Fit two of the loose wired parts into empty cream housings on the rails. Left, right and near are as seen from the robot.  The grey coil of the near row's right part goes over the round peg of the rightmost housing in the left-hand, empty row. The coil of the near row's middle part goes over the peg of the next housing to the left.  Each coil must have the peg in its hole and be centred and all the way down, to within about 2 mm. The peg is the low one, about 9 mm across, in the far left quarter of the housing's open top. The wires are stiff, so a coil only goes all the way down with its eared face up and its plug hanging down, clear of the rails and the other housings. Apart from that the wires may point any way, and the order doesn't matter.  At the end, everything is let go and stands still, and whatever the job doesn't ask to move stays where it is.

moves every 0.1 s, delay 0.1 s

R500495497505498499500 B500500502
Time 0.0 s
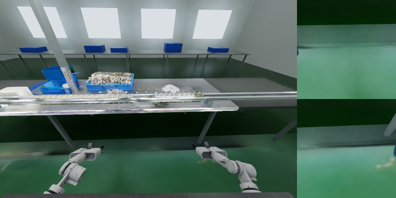C534 R604697366500566575600498501094e608645236 L393700364498567574600500502094e390645235 E500534

R501486495511496498500 L499498501
R502484491515494498500 L498498501
R501481490517492498500 L499498500
R502478488518490498500
R504476488518489498500
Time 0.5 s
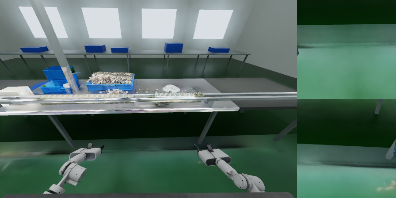C534 R603688362491543590599494512094e626637227 L393700364498567574600500502094e390645235 E500534

R506474489517485498500
R507472490516482499500
R511468493512479499500
R511466495509476499500
R513462500504473498500
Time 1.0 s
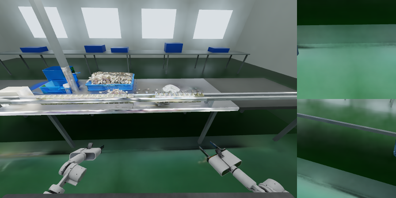C534 R606675356460521589590490543094e660612239 L393699364498567574600500502094e390645235 E500534

R511461501500470497500
R511455505496470494500
R509453505491470492500
R505446508488474488500
R501444508485477484500
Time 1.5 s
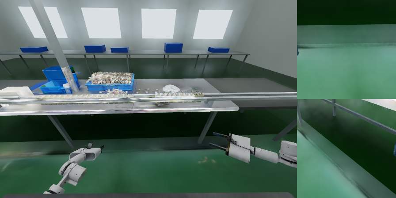C534 R611654356424539553556496583094e671583260 L393699364498567574600500502094e390645235 E500534

R494438509485482479500
R489436508485485476500
R483433507487489473500
R480432507487493470500
R476432505489496468500
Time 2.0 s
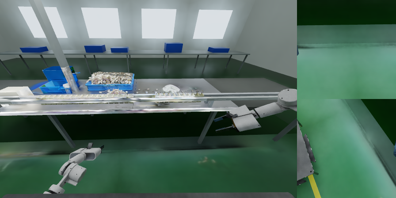C534 R606626359439577520537505593094e666562276 L393699364498567574600500502094e390645235 E500534

R474434504491497467500
R474440502492498469500
R474444501492499472500
R477452500493498476500
R479459499495498479500
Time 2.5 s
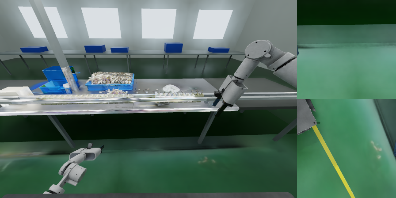C534 R594595360489599503537502593094e637538302 L393699363498567574600500502094e390645235 E500534

R488478499497499488500
R494493500499499497500
hold
hold
hold
